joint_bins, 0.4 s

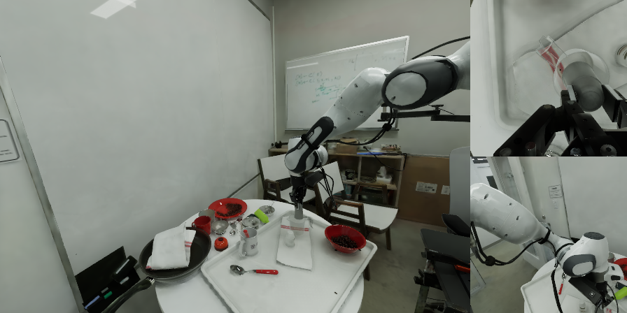R joints -15 54 -12 -88 13 140 -18, 620 -300 168, -2 -2 -100, 24 97 -2, 29. Camera 405 559 647, 54 -81 -25, -84 -54 -6

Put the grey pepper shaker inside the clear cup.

126 146 130 139 129 134 128 1
